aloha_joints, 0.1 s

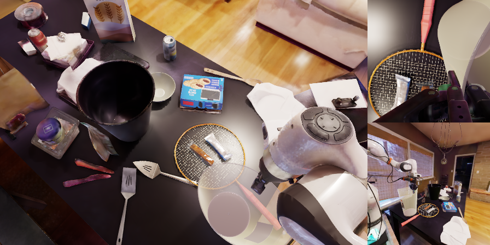R joints -6 -34 2 -152 0 118 -12, 356 -23 304, 0 -1 -100, -15 99 -1, 4. Camera 373 244 959, 35 -30 -89, -65 -76 0
[-0.097, -0.596, 0.034, -2.650, -0.002, 2.065, -0.203, 0.04]

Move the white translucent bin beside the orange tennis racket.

[-0.079, -0.597, 0.020, -2.698, 0.037, 2.127, -0.216, 0.00]
